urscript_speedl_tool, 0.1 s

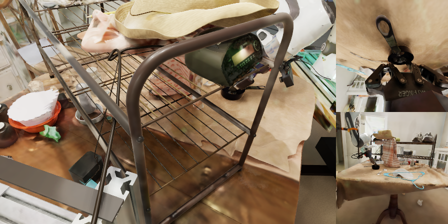R 248 445 685, -51 83 22, -37 2 -93, 45. Camera 496, 0 64 77, 100 0 0

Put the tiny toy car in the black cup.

speedl(in_tool([-0.001, 0.004, -0.003, 0.04, 0.03, 0.00]), a=5)
rq_move(79)
